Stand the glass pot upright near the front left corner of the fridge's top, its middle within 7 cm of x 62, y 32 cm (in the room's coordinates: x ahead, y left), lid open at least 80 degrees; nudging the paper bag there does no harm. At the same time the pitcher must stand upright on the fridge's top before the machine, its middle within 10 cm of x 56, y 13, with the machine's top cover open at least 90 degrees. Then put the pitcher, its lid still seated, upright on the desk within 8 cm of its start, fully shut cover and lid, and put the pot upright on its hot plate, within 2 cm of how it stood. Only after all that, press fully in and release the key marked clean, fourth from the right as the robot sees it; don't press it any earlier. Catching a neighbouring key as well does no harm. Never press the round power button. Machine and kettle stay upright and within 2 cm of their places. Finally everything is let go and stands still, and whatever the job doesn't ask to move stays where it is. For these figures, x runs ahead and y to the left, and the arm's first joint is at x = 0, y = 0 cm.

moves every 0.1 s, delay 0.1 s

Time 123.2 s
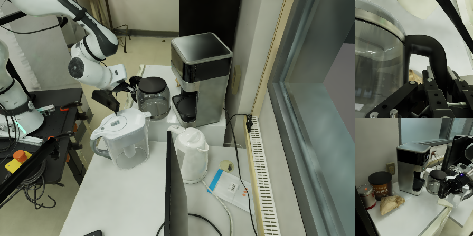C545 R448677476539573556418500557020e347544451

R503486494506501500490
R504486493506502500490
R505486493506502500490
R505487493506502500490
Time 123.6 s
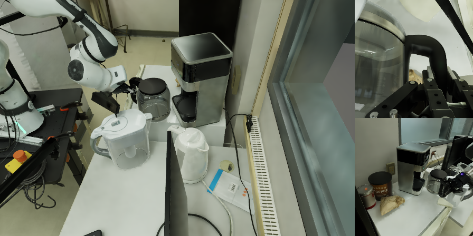C545 R448677473539573557417500556020e347544450

R504487496506502501490
R504488498506502501490
R503488501506502501490
R503488502506502501490
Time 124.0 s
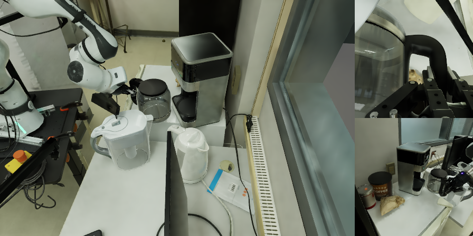C545 R448677471539573557417500556020e347544450

R503488503506502501490
R503488503506502501490
R503489503505502500490
R501491502503501500490
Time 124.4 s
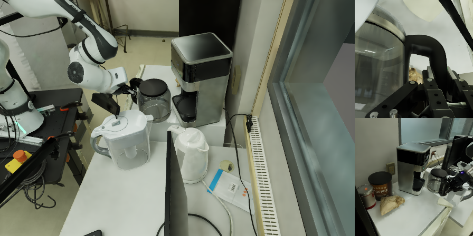C545 R449676471538571559418498557020e347544449

R500494502
R499496502
R499498502
R498499502
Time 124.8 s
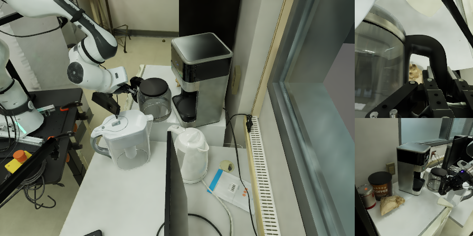C545 R450674471539570560418497557020e346543449

R497501502
R497501502
R497502501
R497502500
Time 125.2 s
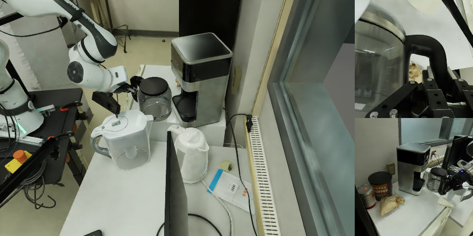C545 R450674472539570560418497557020e346543449

R497502499
R498501499
hold
hold
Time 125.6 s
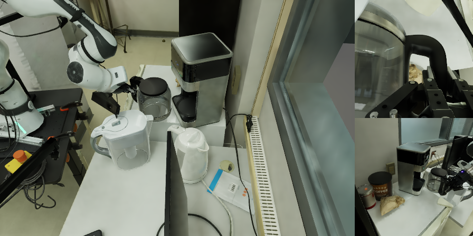C545 R449674472539570560418497557020e346543449

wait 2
R511501502
R521502505500498499490
R531503508500497500490
R539505510500496500490
R539508510500496501490
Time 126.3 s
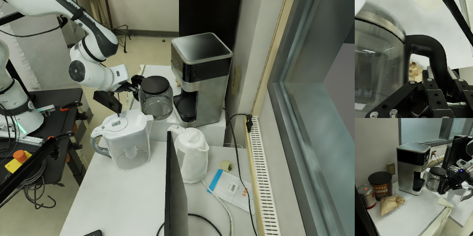C545 R452672473539570560417498556020e347544449

R536512509500496501490
R532513507500496502490
R530513507501495502490
R530512507501495501490
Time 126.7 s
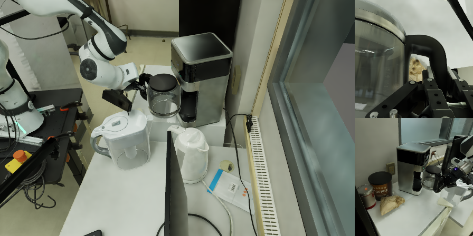C545 R459672475537570561415499553020e353546451

R531511506501495501490
R536510505501494501490
R541509506502492501490
R547508506502491501490
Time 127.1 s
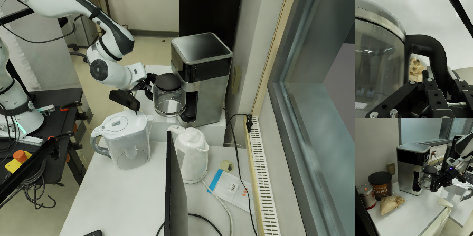C545 R465673476533571563412498548020e358548453

R549509506502491501490
R546511505501492501490
R542512506501493501490
R538512506501495501490
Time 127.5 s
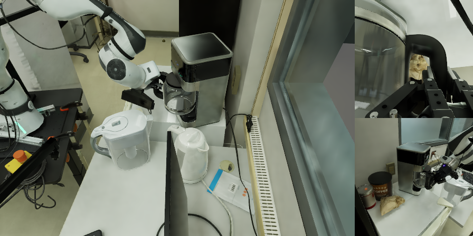C545 R475673478528571565409499541020e366553454

R534512506502496501490
R527511505502497501490
R524511504502497501490
R521510504502497502490
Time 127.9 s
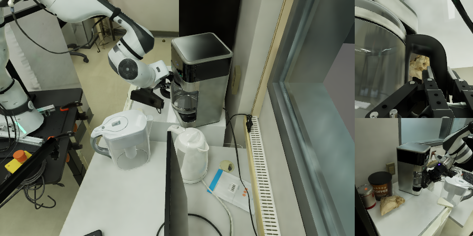C545 R483673479526571566408499538020e371557455

R520510504502497502490
R519510504502498502490
R516512503502498501490
R512514503502499501490
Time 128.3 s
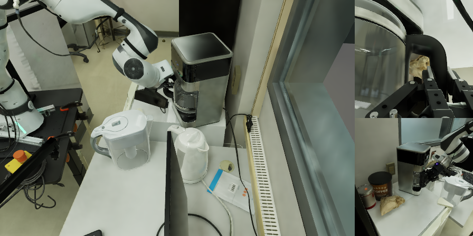C545 R485673480525571566407499537020e373558456

R510516502503499501490
R509517502503499501490
R509515503503499501490
R509512503503499501490
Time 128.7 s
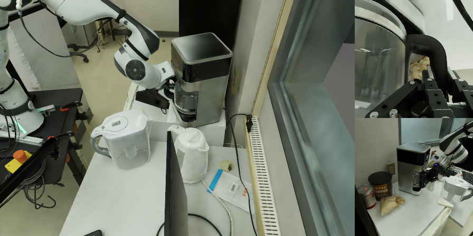C545 R486675480525571566407498537020e374559456

R509510503503499500490
R509508503503499500490
R509508503503499500490
R509508503503499500490
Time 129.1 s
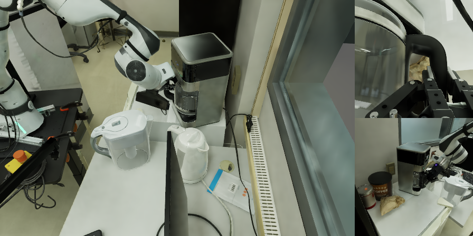C545 R486676480524571566407498537020e375560456

R509508503
R507507503
R504505503
R501504502
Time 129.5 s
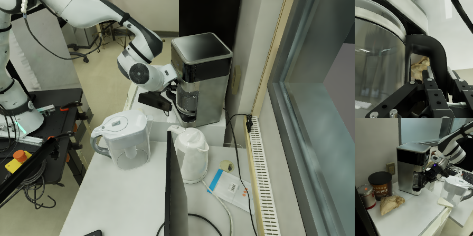C545 R488677480524570567407497536020e377562456

R498504502
R497503501
R497503500
R497502500
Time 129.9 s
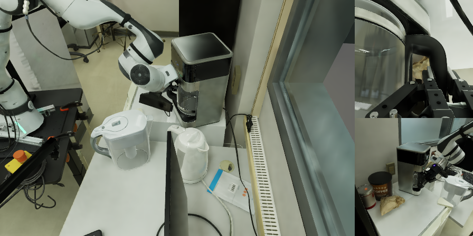C545 R489677480524570568407497536020e378562456

R497502500
R497502500
R497502500
R497502500
R497502500
R497502500
R497502500500500500514
R497502500500500501511
R497502500500500501511
R498502500
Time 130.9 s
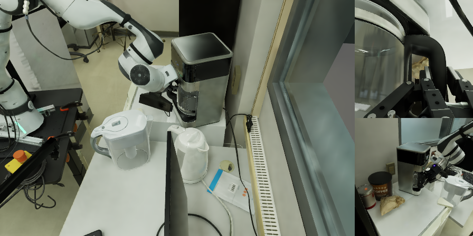C545 R488678481524570568407497536029e378562456

hold
R500499498
R501498498
R501498498
R501498498
R501498499
hold
R496490487498500500500
R492482474497500501500
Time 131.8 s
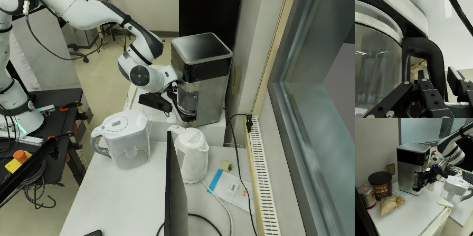C545 R488678480524570568407497536031e377562455

R487475463495500502500
R482470459495500503500
R482476472497500503500
R484484486499500503500
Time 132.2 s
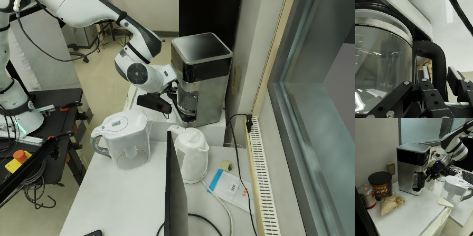C545 R487673470524572565407499536031e375560453

R487493497499500503500
R489499502499500503500
R491501503499500503500
R492501503499500503500
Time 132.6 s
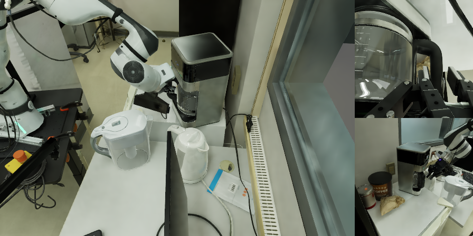C545 R486670467524573565406499535031e373558452

R494499502
R496498502
R498497500
R499498499
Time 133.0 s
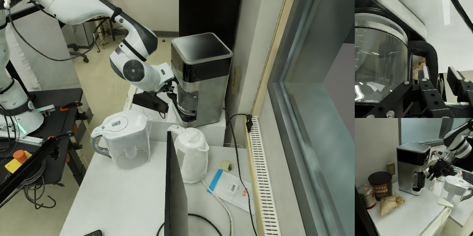C545 R484670468522573564406497535031e372557452

hold
hold
R501502499
R501502499
R501501499
R502501499
R502501499
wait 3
R500484489502504499470
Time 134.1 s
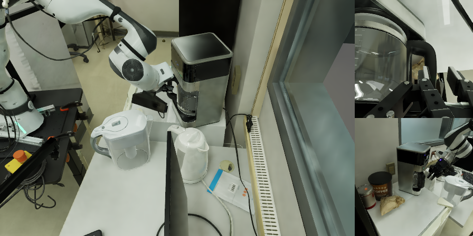C545 R483669468522574564407497536031e371556452

R498468478504507498470
R498451469506510496473
R497439467508512495483
R496434469510512495493
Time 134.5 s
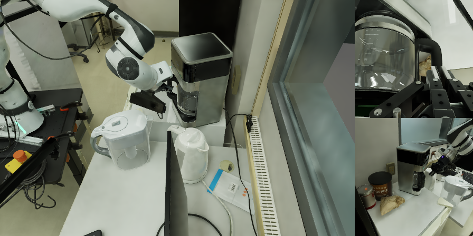C545 R485661459529572563409499543001e367554450

R496434471511512494500
R498435473512512494500
R499437474511512494500
R498456484509509496500
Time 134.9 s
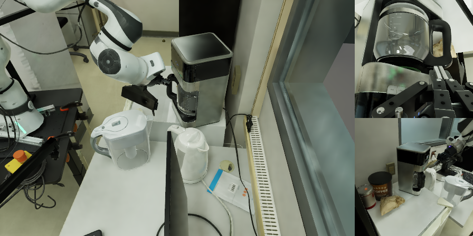C545 R486642449541566564415501553001e359549446

R497473494507505497500
R496489502505502499500
R497497505504501500500
R499498505504501500500
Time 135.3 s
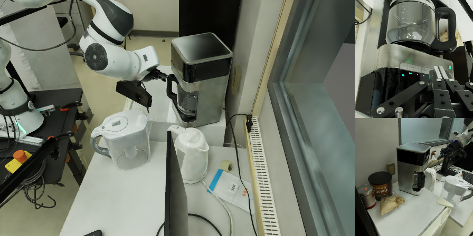C545 R485636446544563564418501557001e354546445

R500497505504501499500
R500496504503500499500
R500497502
R500498501
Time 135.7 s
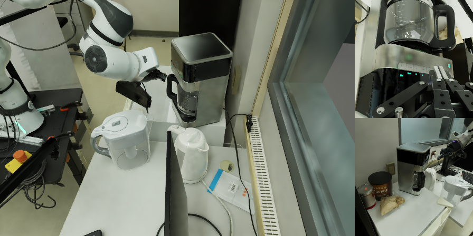C545 R485636447545561565418499557001e354546445

hold
hold
hold
hold
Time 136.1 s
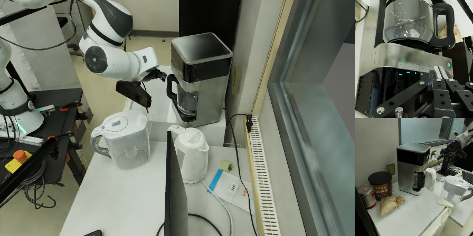C545 R485635447545561566418499557001e354546445

hold
hold
hold
R506507508
R512513516
